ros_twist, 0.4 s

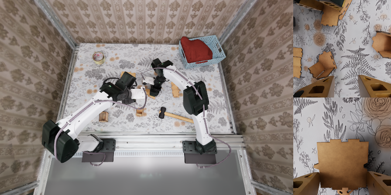R 353 -14 35, -27 37 -89, 95 -8 -32, 52. L 279 99 143, 27 -26 -93, -96 -11 -25, 27. Camera 23 21 850, 33 0 -94, 2 -100 1

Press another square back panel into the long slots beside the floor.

right_twist: {linear: {x: -0.108, y: -0.061, z: 0.070}, angular: {x: 0.91, y: -0.12, z: 0.72}}
right_gripper: {position: 0.040}
left_twist: {linear: {x: -0.037, y: -0.084, z: 0.016}, angular: {x: -0.02, y: -0.63, z: -0.90}}
left_gripper: {position: 0.028}
